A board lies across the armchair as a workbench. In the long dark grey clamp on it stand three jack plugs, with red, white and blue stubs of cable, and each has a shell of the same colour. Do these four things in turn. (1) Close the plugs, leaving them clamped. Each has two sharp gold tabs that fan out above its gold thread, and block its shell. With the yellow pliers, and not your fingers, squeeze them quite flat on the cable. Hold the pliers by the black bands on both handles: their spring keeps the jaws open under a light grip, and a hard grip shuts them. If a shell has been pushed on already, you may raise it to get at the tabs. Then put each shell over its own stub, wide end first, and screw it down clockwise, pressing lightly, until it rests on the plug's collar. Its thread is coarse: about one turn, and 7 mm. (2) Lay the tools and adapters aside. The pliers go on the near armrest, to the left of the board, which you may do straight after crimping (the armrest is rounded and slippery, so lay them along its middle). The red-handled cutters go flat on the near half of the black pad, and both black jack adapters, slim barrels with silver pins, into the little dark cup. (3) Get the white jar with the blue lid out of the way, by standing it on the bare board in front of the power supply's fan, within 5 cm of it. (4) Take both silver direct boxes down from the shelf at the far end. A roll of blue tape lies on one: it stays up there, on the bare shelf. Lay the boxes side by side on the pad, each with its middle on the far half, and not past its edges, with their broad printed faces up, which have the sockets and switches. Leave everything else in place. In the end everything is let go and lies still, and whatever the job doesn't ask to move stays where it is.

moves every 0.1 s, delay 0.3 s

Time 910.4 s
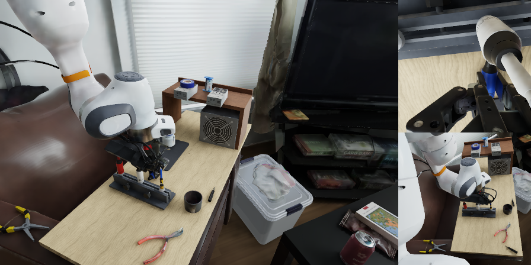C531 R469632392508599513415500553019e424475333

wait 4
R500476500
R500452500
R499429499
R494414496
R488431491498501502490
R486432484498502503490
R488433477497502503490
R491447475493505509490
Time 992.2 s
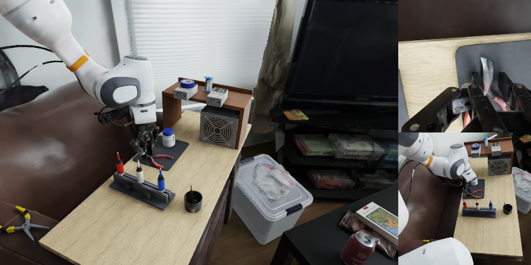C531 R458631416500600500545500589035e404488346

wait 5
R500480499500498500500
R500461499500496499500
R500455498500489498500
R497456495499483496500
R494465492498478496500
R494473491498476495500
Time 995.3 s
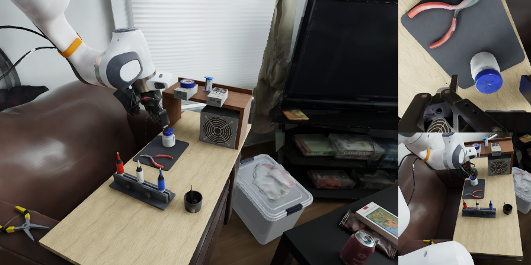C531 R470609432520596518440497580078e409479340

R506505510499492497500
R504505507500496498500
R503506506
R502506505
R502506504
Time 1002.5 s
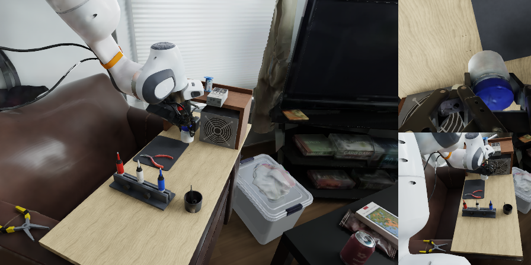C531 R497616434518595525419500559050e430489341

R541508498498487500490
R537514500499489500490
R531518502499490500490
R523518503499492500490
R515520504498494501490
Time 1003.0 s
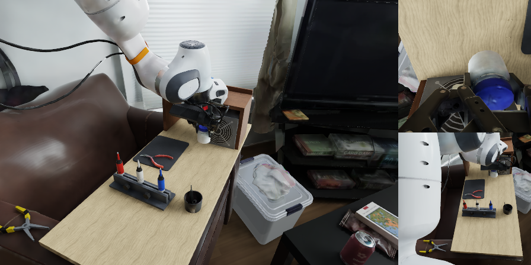C531 R513614430514595527411500546050e442491337

R508520505498496501490
R504519506
R502518506
R503516505
R503515504
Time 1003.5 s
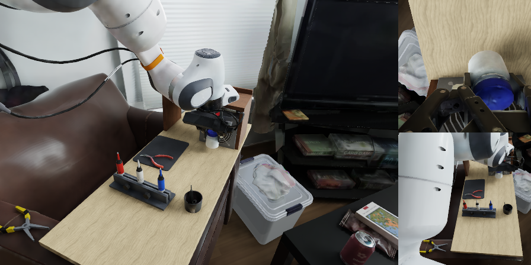C531 R518620430512595528409499541050e447496336

R504515503
R504514503
R504511503
R504508503
R504506503
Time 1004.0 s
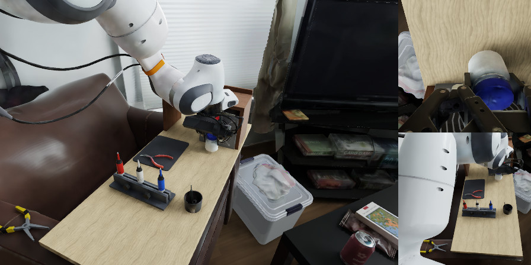C531 R518623430511596527408499540050e448499337

R504505503
R503505502
R502505501
R500503501
hold
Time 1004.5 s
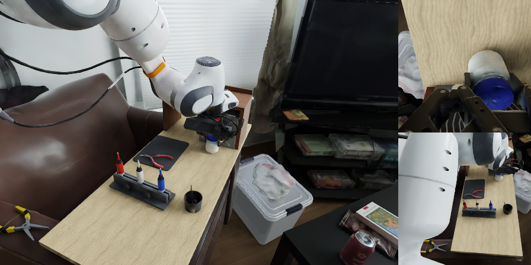C531 R519625431512595527408500539050e449501338

hold
hold
hold
hold
hold
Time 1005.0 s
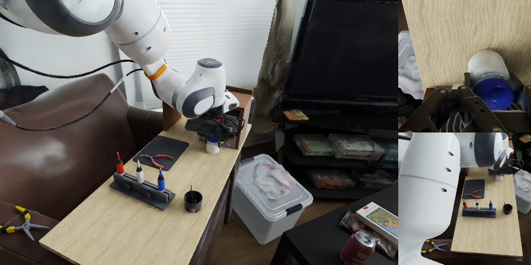C531 R519626431511596527408500539050e449502338

hold
hold
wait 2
R499499499500500500520
R499499499500500500520
R499499499500500500520
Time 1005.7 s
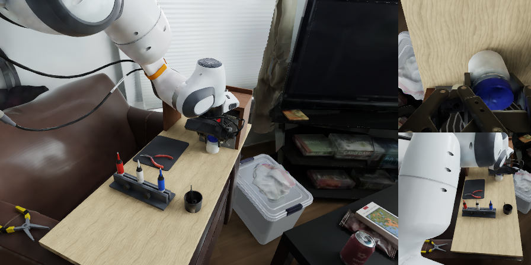C531 R519626431511596527408500539050e449502338

R499499499500500500514
R499499499500500500505
hold
hold
hold
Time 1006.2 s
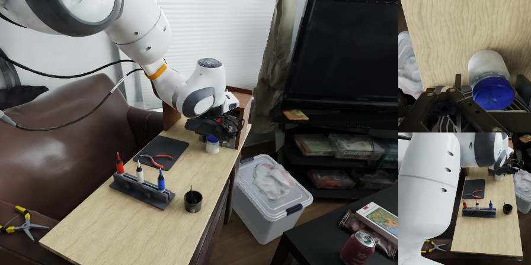C531 R519626431511596527408500539070e449502338

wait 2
R499500498
hold
R497480493
R495459488
R493439486500500499515
R492427484500500500515
R491424488499499500513
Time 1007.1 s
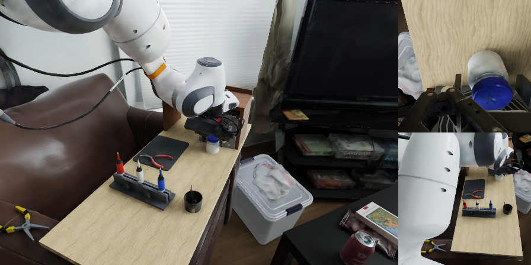C531 R519623431511596527408500539070e448498336

R491425492498498500500
R491428498498497500500
R492431503498497500500
R497436512498497500500
R503439521498498500500
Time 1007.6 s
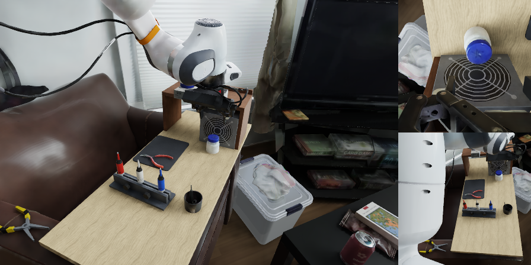C531 R517594430511595529407499537085e443482330

R509456526
R513472528
R514488526
R515498524
R515503523
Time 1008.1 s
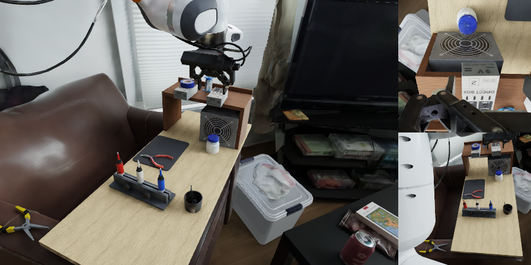C531 R515571435509596528406499535085e439475326

R515503521
R514502520
R513501520
R512500519
R511500518
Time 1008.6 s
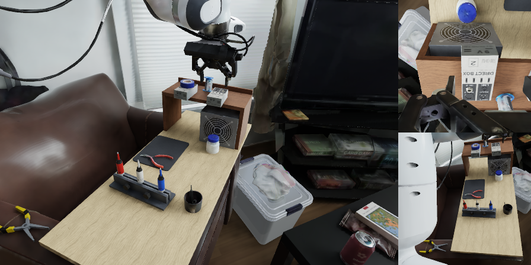C531 R517569440509596528406498535085e440478329

R510502515
R509503513
R509505511
R508505509
R508505509
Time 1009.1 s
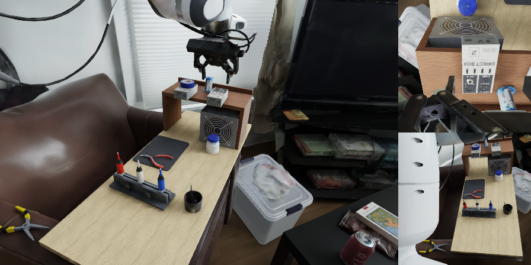C531 R518568442509596528406498535085e441481330

R507504509
R507502509
R505499508
R504497506
R502495503
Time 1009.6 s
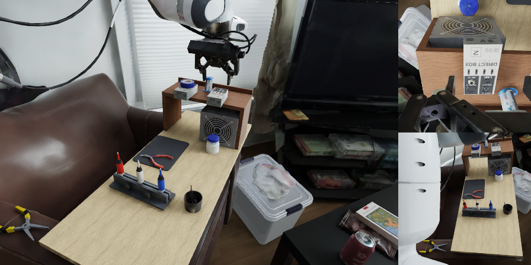C531 R519570443509596527406499535085e442483332

R501496501
R500497499
hold
R499501498
R499501498
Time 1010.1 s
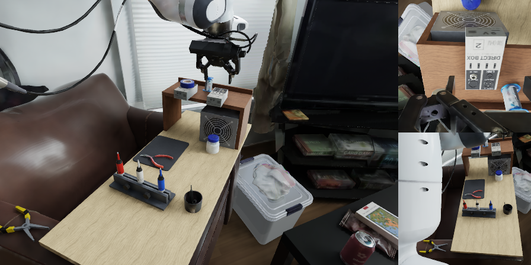C531 R520569445510596527406500535085e442485333

R499501498
R499501498
R499501498
R499501498
R499500498
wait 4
R501510502
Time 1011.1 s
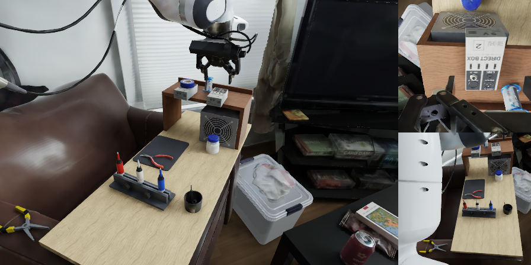C531 R520569445510596527406500535085e443486333

R502519504
R503525506
R504522508
R505521511
R505518513503500498500
R506515514503500498500
R505514514503500498500
R504512514503499499500
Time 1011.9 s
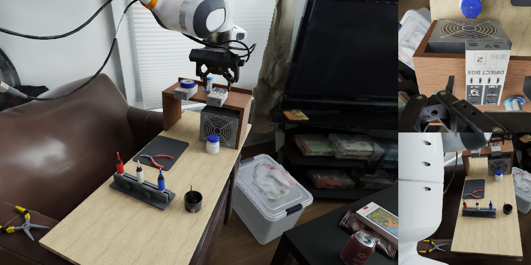C531 R520577444509596525406500535085e443488334

R504511515503499499500
R505511516503499499500
R505511516503500499500
R505509516503500498500
R505506515503500498500
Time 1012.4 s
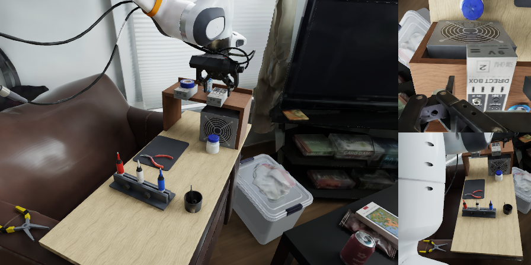C531 R520581444509597525406500535085e444490335

R504504514503500499500
R504502514503500499500
R504501513503500499500
R504502513503500499500
R503502511503500499500
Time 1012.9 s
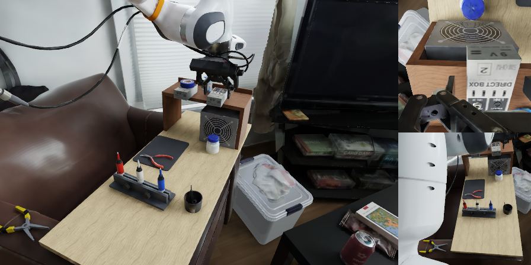C531 R520583445509596525406500535085e444492336

R502503509
R501502505
R500500503
hold
R499498500
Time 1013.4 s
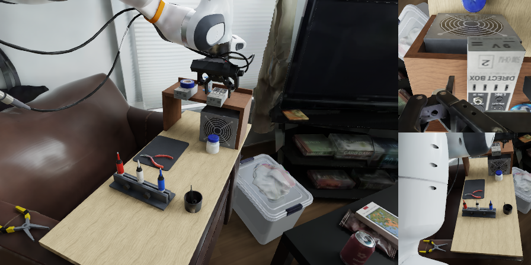C531 R522583448511596527406501535085e445493337

R499498499
R499499498
R499500498
R499500498
R499500498
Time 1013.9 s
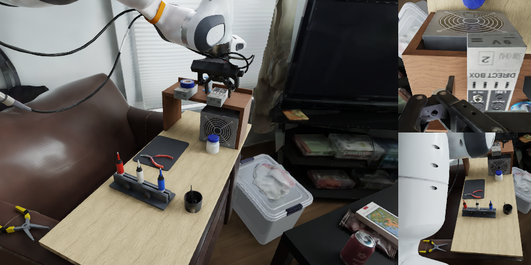C531 R522583449511596528406500535085e445494337

R499500498
R499500498
R499500498500499500460
R499500498500499500460
R499500498500499500460
R499500498500499500460
R499499498500499500460
R499499498500499500460
